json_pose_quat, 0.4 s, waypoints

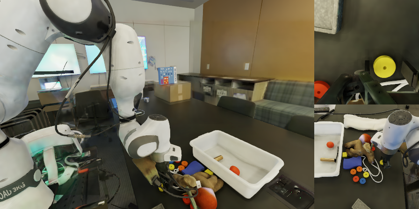R 454 -21 18, 0 1 -100, -20 98 1, 50. Camera 277 -432 553, 38 88 -30, 91 -41 -5
{"arm": {"position": [0.454, -0.021, 0.018], "rotation": [0.002, 0.103, -0.995, -0.007], "gripper": 0.050}}

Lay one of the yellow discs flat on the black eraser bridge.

{"arm": {"position": [0.455, -0.021, 0.014], "rotation": [0.001, 0.104, -0.995, -0.002]}}
